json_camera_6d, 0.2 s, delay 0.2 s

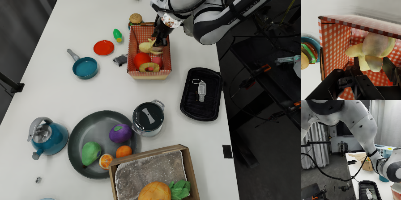R 20 -271 799, -33 18 93, 12 98 -15, 44. Camera 677, 0 -45 -89
{"arm": {"position": [0.020, -0.271, 0.799], "rotation": [0.938, -0.060, 0.340, 0.116, 0.983, -0.145], "gripper": 0.044}}

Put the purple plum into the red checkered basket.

{"arm": {"position": [0.023, -0.270, 0.798], "rotation": [0.939, -0.061, 0.338, 0.117, 0.982, -0.147], "gripper": 0.044}}
